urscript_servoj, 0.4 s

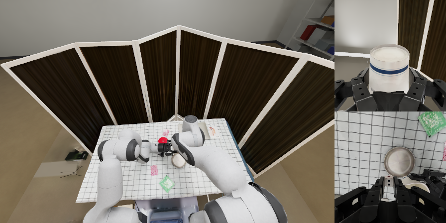R joints 8 -14 4 -141 2 127 138, 436 -150 255, 0 0 -100, -16 99 0, 15. L joints -1 45 -7 -117 -94 81 -64, 482 -83 165, -9 -96 25, 100 -9 0, 64. Camera -40 -45 1158, 68 3 -73, 2 -100 -3
servoj([0.1477, -0.2454, 0.0673, -2.4679, 0.0281, 2.2247, 2.4007]) # right
rq_move(209) # right
servoj([-0.0164, 0.7807, -0.1282, -2.0344, -1.6336, 1.4156, -1.1176]) # left
rq_move(63) # left

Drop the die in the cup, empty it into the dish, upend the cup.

servoj([0.1762, -0.1322, 0.1157, -2.3522, 0.0167, 2.2203, 2.4431]) # right
rq_move(237) # right
